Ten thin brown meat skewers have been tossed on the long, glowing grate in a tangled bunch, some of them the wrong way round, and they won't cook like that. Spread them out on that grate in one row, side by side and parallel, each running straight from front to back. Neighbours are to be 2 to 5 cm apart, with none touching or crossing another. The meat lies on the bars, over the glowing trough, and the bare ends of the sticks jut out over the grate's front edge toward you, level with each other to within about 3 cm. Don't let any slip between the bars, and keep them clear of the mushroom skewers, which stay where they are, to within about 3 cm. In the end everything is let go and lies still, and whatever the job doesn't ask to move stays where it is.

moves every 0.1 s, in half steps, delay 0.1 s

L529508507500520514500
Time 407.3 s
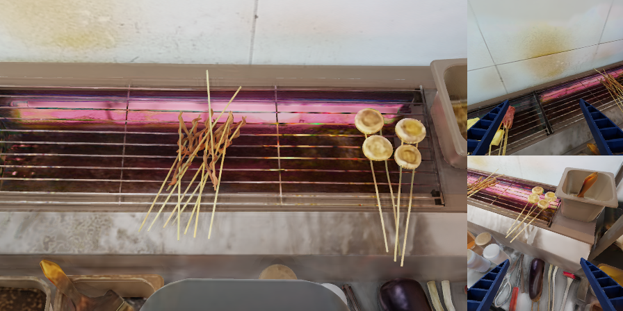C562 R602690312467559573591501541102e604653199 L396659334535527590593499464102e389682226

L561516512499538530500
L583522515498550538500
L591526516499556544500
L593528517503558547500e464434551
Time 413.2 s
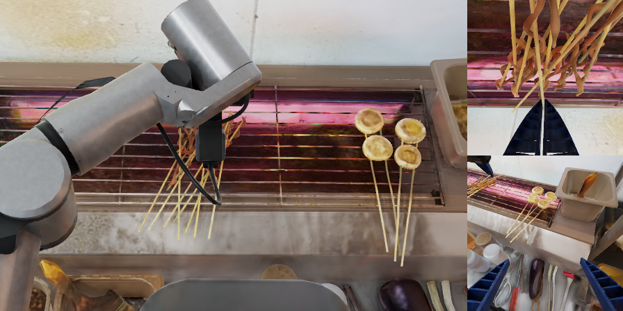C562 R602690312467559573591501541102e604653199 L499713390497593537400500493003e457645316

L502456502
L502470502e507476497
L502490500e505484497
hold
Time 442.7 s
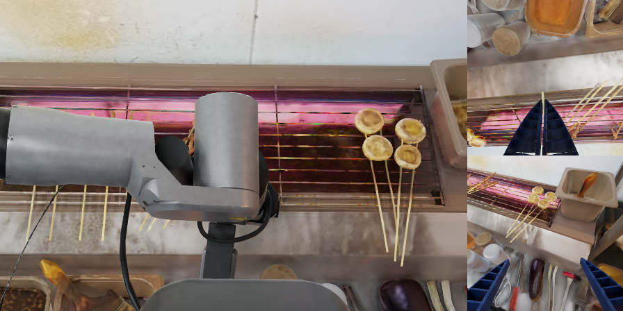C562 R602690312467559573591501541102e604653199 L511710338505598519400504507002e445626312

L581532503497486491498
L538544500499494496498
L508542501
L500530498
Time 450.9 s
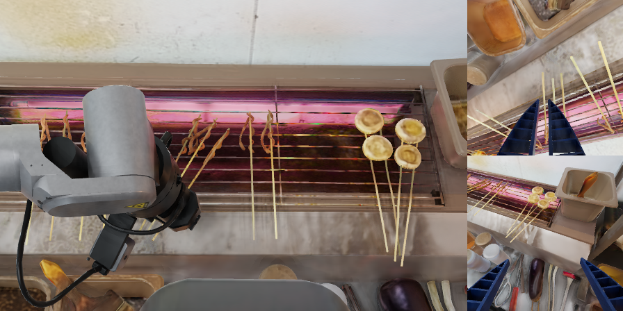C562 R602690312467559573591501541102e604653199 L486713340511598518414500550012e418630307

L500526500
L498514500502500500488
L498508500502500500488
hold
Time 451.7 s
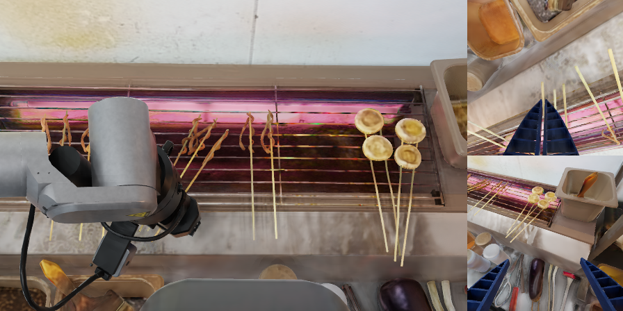C562 R602690312467559573591501541102e604653199 L486717340511598518414500550003e418632308

L501440504
L501460506
L501484504
hold
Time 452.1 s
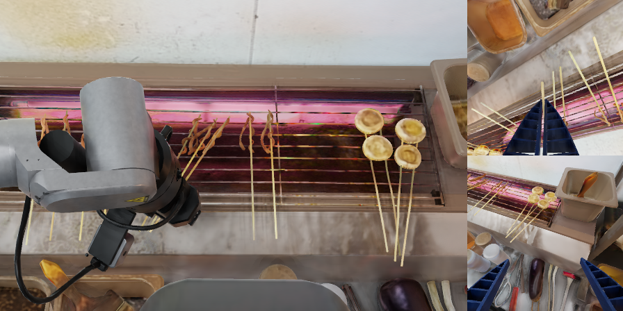C562 R602690312467559573591501541102e604653199 L486709340511598518414500550003e419628307

hold
L536500506500476500498
L570500507498452500498
L602510508498440502498
L610518511500428502498
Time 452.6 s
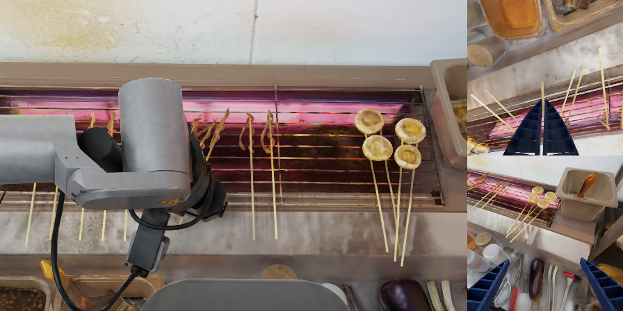C562 R602690312467559573591501541102e604653199 L495709341507598519404501527003e428628310

L576534506500454502498
L534544503500484502498
L507540505500494502498
L502530500
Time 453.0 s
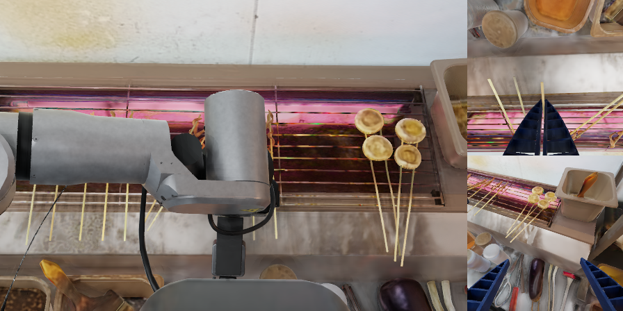C562 R602690312467559573591501541102e604653199 L508716343500598520400500499003e447630314

L500514500500500500514
L500506500500500500510
L500504498500500500506
Le502492498
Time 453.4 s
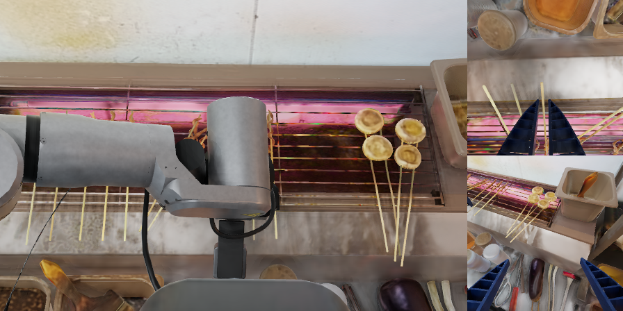C562 R602690312467559573591501541102e604653199 L508719343500598520400500499013e448632314

Le503490496
hold
hold
hold
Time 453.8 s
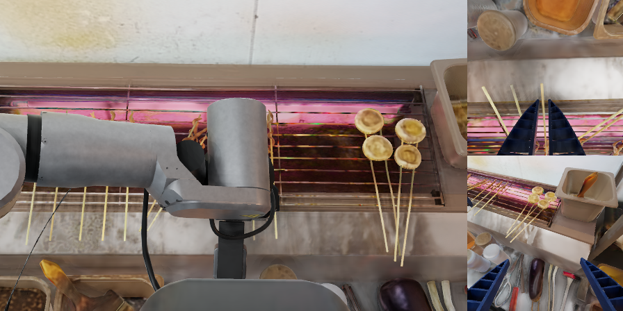C562 R602690312467559573591501541102e604653199 L508719343500598520400500499013e447631314

L498476500
L498452500
L463448504502520498500
L429458503502538498500
L403486501500544500500
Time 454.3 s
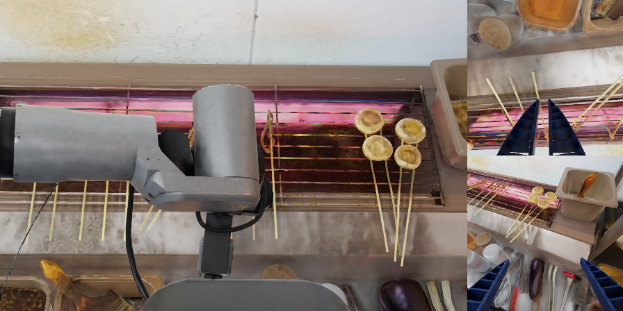C562 R602690312467559573591501541102e604653199 L503711342502598520401500510013e441627312

L399506498500550498500
L413514498500540498500
L432512497500528498500
L466508497500514500500
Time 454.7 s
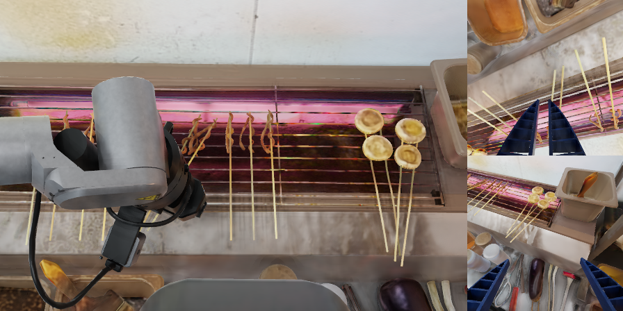C562 R602690312467559573591501541102e604653199 L485711343509598519409500542013e420627307

L488502500
hold
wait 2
L500518498
L500536498
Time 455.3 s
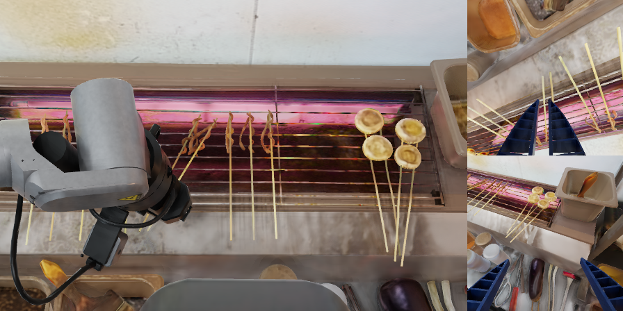C562 R602690312467559573591501541102e604653199 L482712343509598519411500545013e416628306

L499538496
L498528498
L500516498498500498487
L500510498498500498487
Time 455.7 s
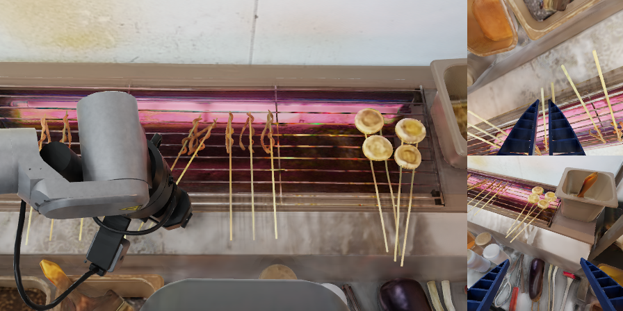C562 R602690312467559573591501541102e604653199 L482718342509598519411500545008e417630307

hold
L498500500
L498484500
L500468500
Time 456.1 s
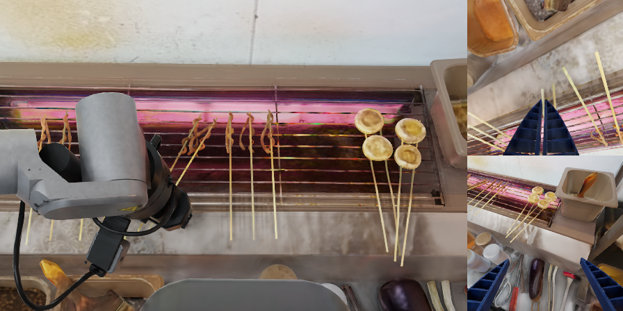C562 R602690312467559573591501541102e604653199 L482718342510598518411501545003e416630307

L502448502
L501440504
L501462504
L501486504
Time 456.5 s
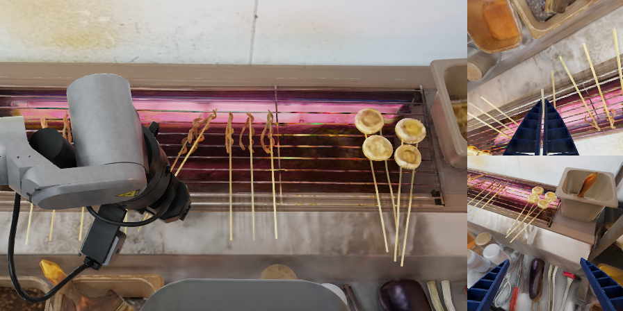C562 R602690312467559573591501541102e604653199 L482709342510598518411501546003e416627305

hold
hold
L531500499500476500498
L564502494500452500498
L589514490502444502498
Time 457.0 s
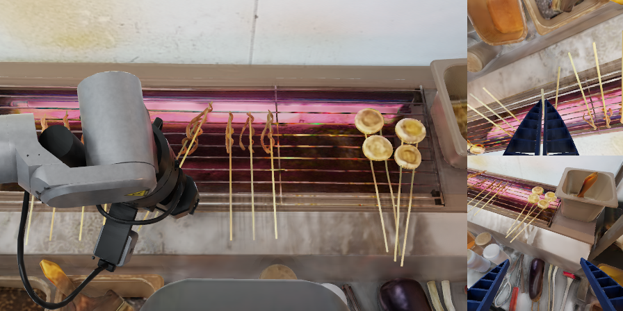C562 R602690312467559573591501541102e604653199 L486708342508598519405501532003e421626307

L595524491502438502498
L562536494502464502498
L525544498502488502498
L502538500
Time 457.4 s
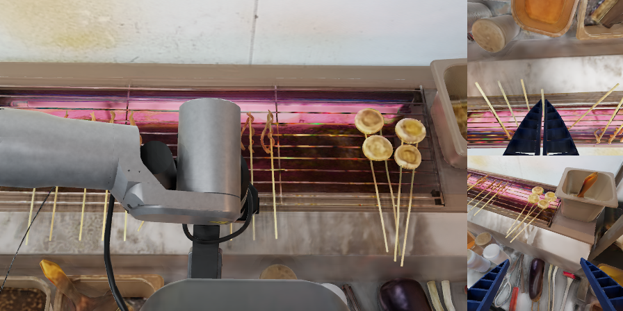C562 R602690312467559573591501541102e604653199 L501714340500598522400500500003e440626312

L500528498
L500514500500500500514
L500508500498500500510
L500504500498500500506
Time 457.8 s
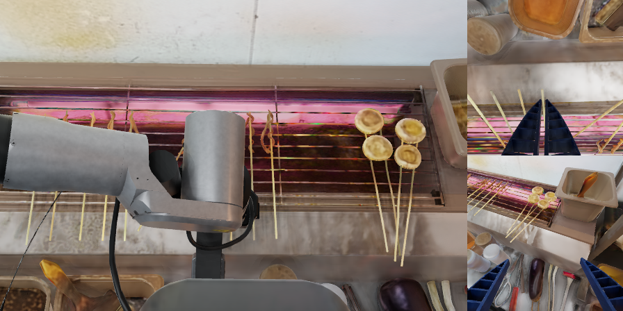C562 R602690312467559573591501541102e604653199 L501718340499598522400500498009e441629313

hold
hold
hold
L492470499500504498500
L484440499500508498500
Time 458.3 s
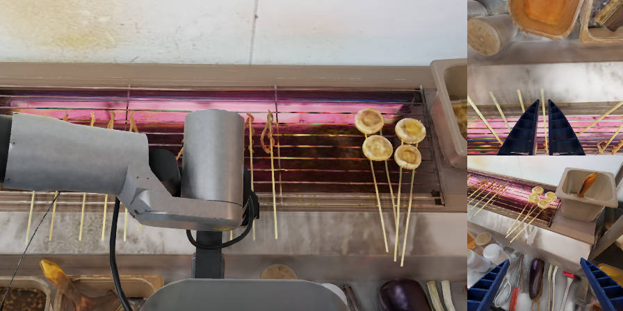C562 R602690312467559573591501541102e604653199 L501718340500598521400500499013e439628312

L436452508502532498500
L389482509502558500500
L383506508500550502500
L406514505498538500500e400528464
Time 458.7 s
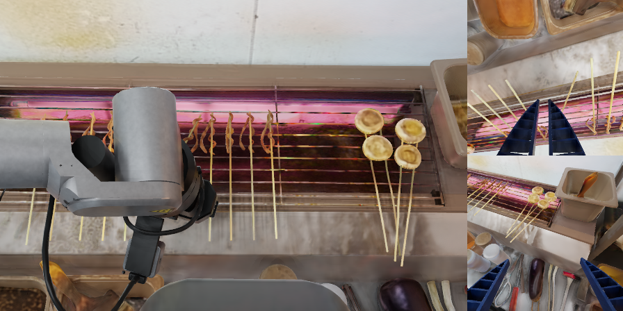C562 R602690312467559573591501541102e604653199 L486711341506598521404500528013e423626308

L451512500498520500500e445522479
L484504499
hold
hold
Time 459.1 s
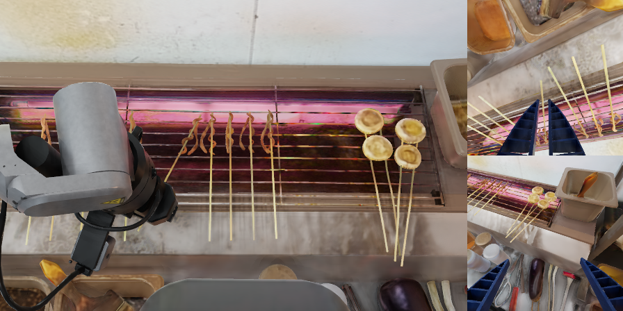C562 R602690312467559573591501541102e604653199 L477713342508598519408500540013e413629304

hold
L503516496
L505536497
L503536494
L499526496
L500514500500500500487
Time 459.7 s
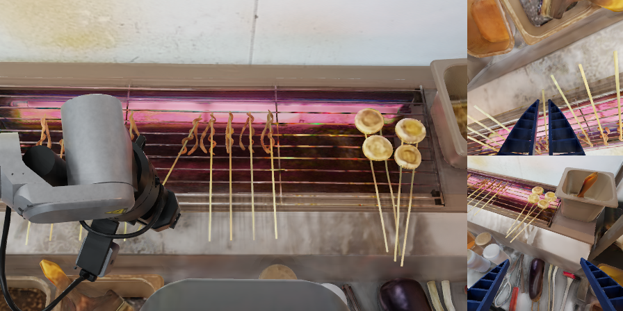C562 R602690312467559573591501541102e604653199 L478718341508598519408500540013e413631305

L498510498500500500487
L500504500
L498502498
L498484498
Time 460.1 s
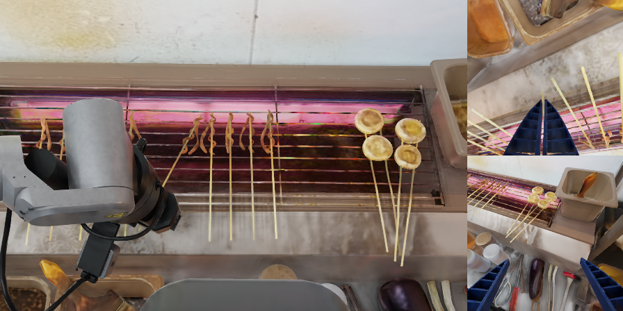C562 R602690312467559573591501541102e604653199 L478719341509598520408500540003e413631305

L498466498
L501446504
L501438504
L501460506
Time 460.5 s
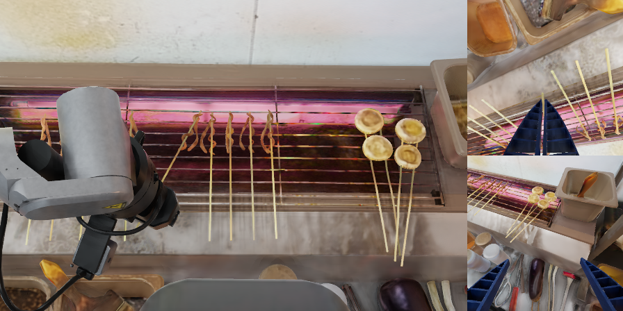C562 R602690312467559573591501541102e604653199 L478713340508598518409500540003e413629304

L499486506
hold
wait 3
L503502494500478500498
L510506489500456500498
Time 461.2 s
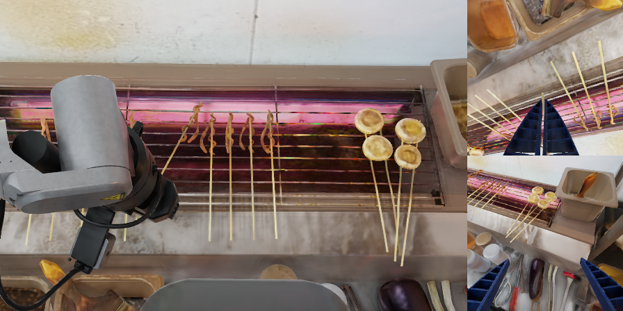C562 R602690312467559573591501541102e604653199 L478708341508598520407500536003e413627304

L517520484500448500498
L515532484500444500498
L508538487500470502498
L503538494500494502498
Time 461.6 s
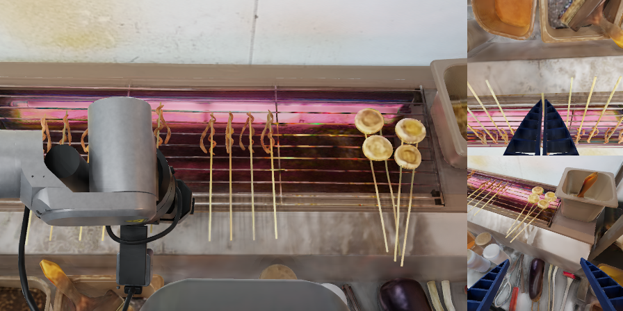C562 R602690312467559573591501541102e604653199 L480713339501598521400501500003e419627306

L501532496
L501524496
L500512498500500500514
L500506498500500500510
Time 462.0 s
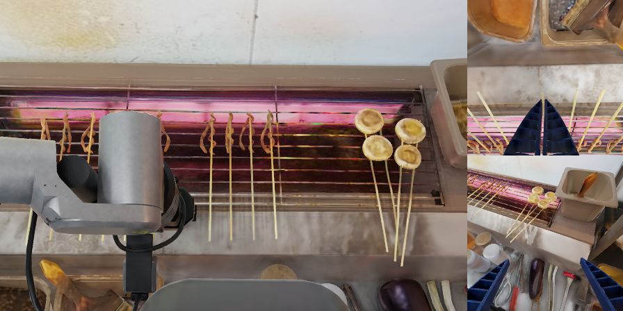C562 R602690312467559573591501541102e604653199 L480718338500598521400500498004e420629308

L503504496500502500506
L503502496
hold
hold
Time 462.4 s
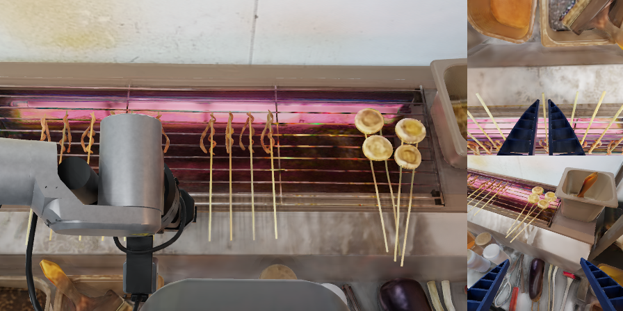C562 R602690312467559573591501541102e604653199 L480718338500598521400500499013e421629308

hold
L504474501
L506448501
L551446508503498496500
L592462508503498494500
L617484504501502494500
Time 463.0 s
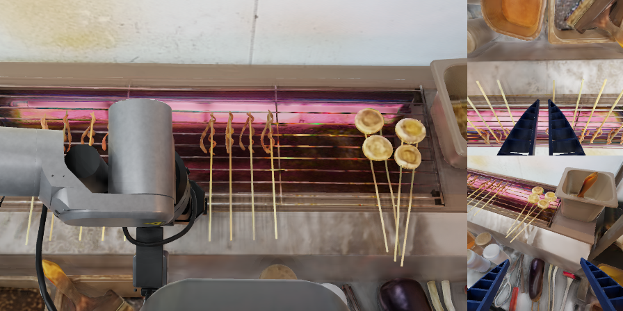C562 R602690312467559573591501541102e604653199 L487711338501598521400502498013e425626308

L620500507501500492500
L623506505501500492500
L621506505501502494500
L600504506501500494500
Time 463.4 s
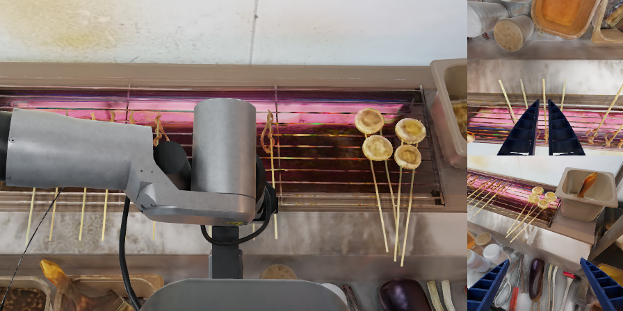C562 R602690312467559573591501541102e604653199 L511712339506598521400506498013e444628313

L578502504
L542498503
L514496500
L500496502
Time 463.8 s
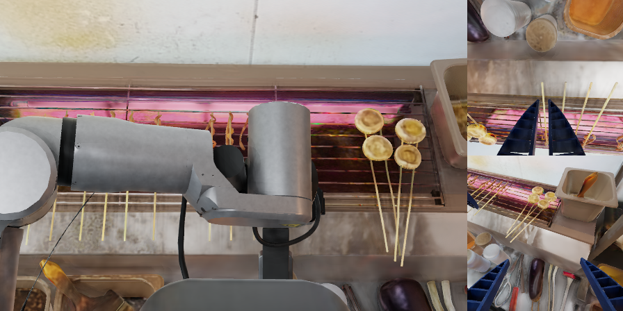C562 R602690312467559573591501541102e604653199 L524713339508597521400508498013e456631313

L500496502
L500496502
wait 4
L504516501
L506534501500500498500
L504538499
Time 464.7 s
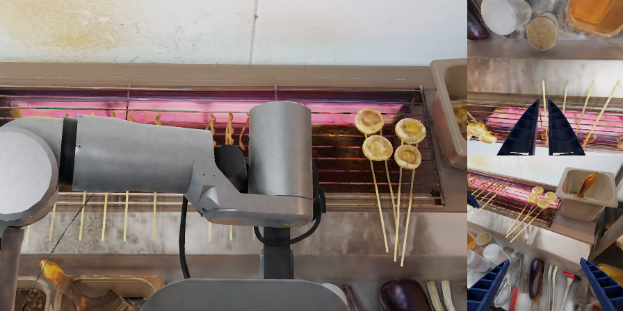C562 R602690312467559573591501541102e604653199 L525714340508597522400509498013e457631313

L500530498
L500518498498500500487
L498512498498500500487
L500506500
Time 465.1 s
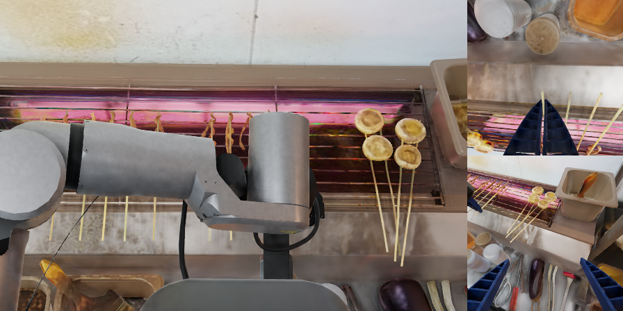C562 R602690312467559573591501541102e604653199 L525718340509597521400509498002e457634314

L500504498
L498486498
L498470498
L502450500
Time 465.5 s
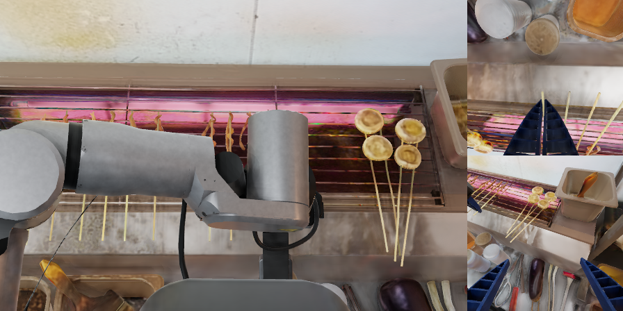C562 R602690312467559573591501541102e604653199 L525717339509597521400509498002e457633314

L502442500
L502462502
L502486502
hold
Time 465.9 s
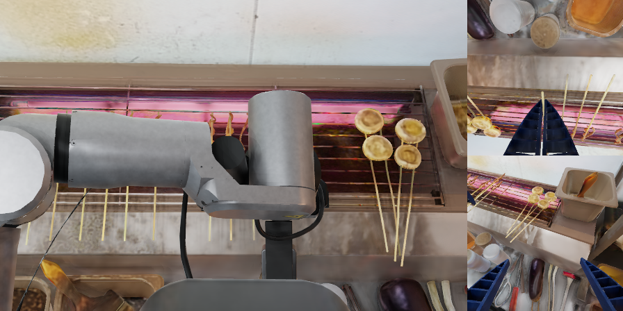C562 R602690312467559573591501541102e604653199 L525708339509597521400510498002e455629313

hold
L466500499501500504498
L432502497
L397504498501500508498
L381506495498500510498
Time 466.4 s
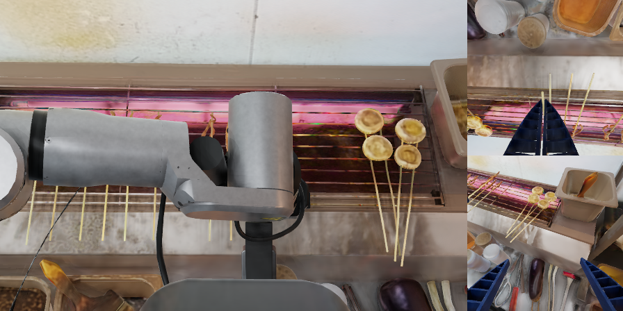C562 R602690312467559573591501541102e604653199 L516708339507597521400507498002e448627312

L379516495498500510498
L385526496499500508498
L430540495
L470548497
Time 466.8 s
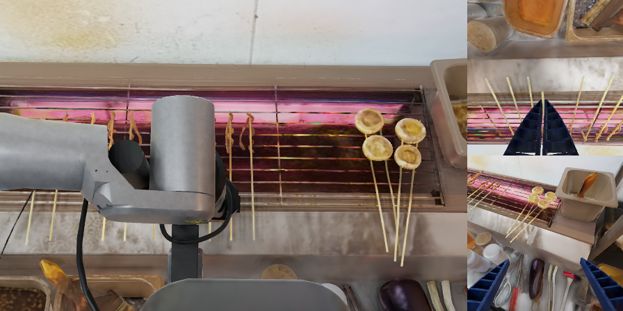C562 R602690312467559573591501541102e604653199 L493711339501598521400501498002e432626311

L493540495
L497530495
L501516496500502502514
L499508496500500502510
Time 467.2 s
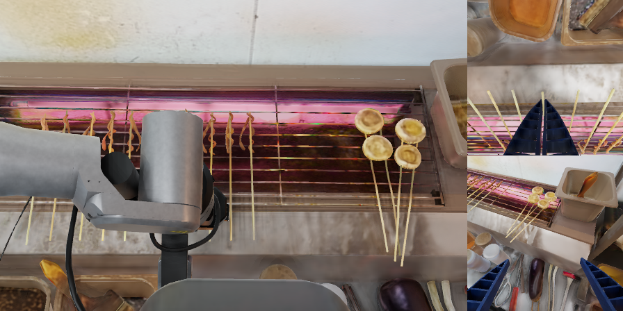C562 R602690312467559573591501541102e604653199 L491718339500598521400501498004e430629311

L500502498500500500506
Le505490497
Le504490499
hold
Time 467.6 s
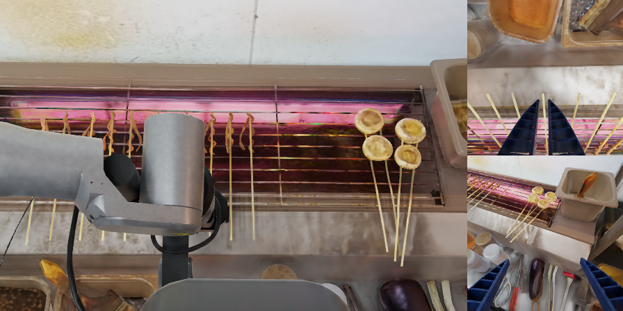C562 R602690312467559573591501541102e604653199 L491718338500598521400501498012e431629311

hold
hold
L498476500
L498452500
L487424492500500500521
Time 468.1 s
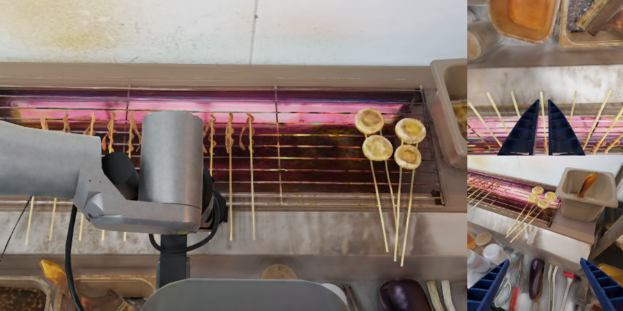C562 R602690312467559573591501541102e604653199 L491716338500598520400500499012e429627310

L473412481500500500521
L460414473502500498539
L453424466502500498529
L460442469502500498530
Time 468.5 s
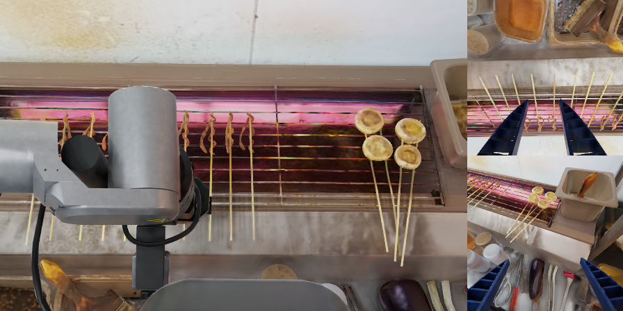C562 R602690312467559573591501541102e604653199 L484700333500598520400500499051e422619304

L473456480502500498517
L485478490500500500508
L496492497
hold
